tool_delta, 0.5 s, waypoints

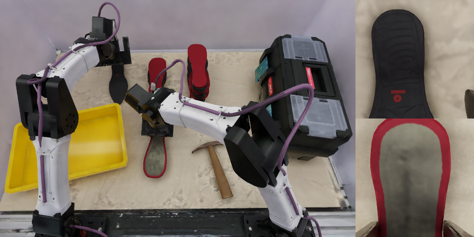R -70 653 301, -5 94 33, 100 6 -3, 51. L -259 611 613, -11 71 70, 99 1 14, 89. Camera 694, 0 87 49, 100 0 0

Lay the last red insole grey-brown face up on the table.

R496513519492502499460 L499494504502498496501
